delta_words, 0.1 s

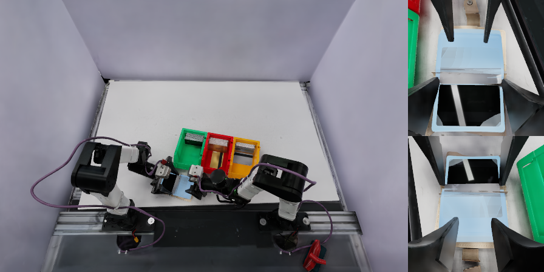R -58 927 313, -90 37 24, 26 0 97, 43. L -127 930 326, 88 43 -22, -24 -1 -97, 85. Camera 957, 0 86 52, 100 -1 0

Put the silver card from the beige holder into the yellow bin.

R right 2 down 3 near 1 tipnear 1 tipright 1 open 1 L left 5 up 1 away 2 tipleft 1 close 4
